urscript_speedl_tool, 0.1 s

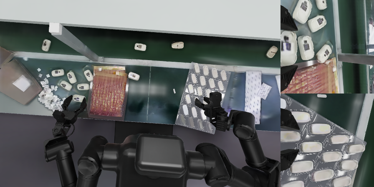R 393 937 -48, -5 94 34, 99 -1 17, 45. L -401 950 -34, 14 62 77, 98 1 -18, 78. Camera 1007, 0 100 -1, 100 0 0

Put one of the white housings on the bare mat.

speedl(in_tool([-0.018, -0.010, 0.059, -0.06, -0.01, 0.06]), a=5) # right
rq_move(161) # right
speedl(in_tool([0.062, 0.256, 0.098, -0.25, -0.01, 0.19]), a=5) # left
rq_move(98) # left
